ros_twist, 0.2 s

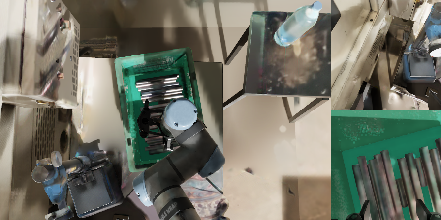R 607 -242 68, -6 15 -99, 91 -40 -12, 68. L 363 225 427, 47 0 -88, 0 -100 0, 88. Camera 572 -242 1020, 11 -2 -99, -34 -94 -2

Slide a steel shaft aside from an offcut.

right_twist: {linear: {x: 0.042, y: 0.002, z: -0.029}, angular: {x: -0.16, y: -0.16, z: -0.80}}
right_gripper: {position: 0.068}
left_twist: {linear: {x: 0.000, y: 0.000, z: 0.000}, angular: {x: 0.00, y: 0.00, z: 0.00}}
left_gripper: {position: 0.088}
